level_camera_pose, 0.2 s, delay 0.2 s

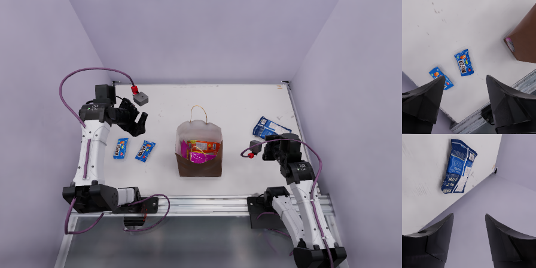R 344 769 394, 0 65 76, 0 -76 65, 55. L -264 707 441, 37 80 48, 77 2 -64, 73. Camera 969, 0 87 49, 100 -1 0
R586692348500565576500424565055 L434677360537580548577502436073

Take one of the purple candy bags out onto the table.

R586692348500565576500424565056 L452656355560572535546505411073
